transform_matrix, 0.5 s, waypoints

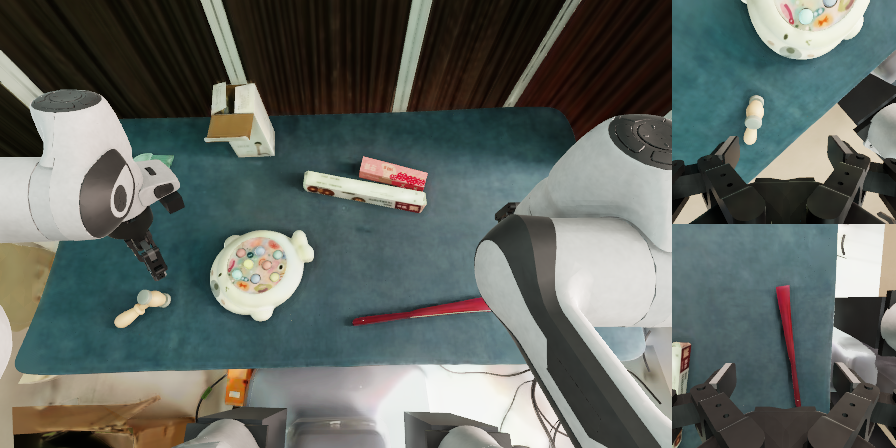R 328 -248 301, -2 -1 -100, -100 -2 2, 85. L 348 371 243, -28 13 -95, -70 -71 11, 78. Camera 150 7 871, 40 3 -92, 2 -100 -2
right matrix: 0.017 -1.000 -0.021 0.328 -1.000 -0.016 -0.015 -0.248 0.014 0.021 -1.000 0.301; gripper: 0.085
left matrix: 0.659 -0.697 -0.283 0.348 -0.695 -0.708 0.126 0.371 -0.288 0.113 -0.951 0.243; gripper: 0.078

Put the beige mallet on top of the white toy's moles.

left matrix: 0.832 -0.136 -0.537 0.368 -0.216 -0.972 -0.088 0.466 -0.511 0.189 -0.839 0.194; gripper: 0.077
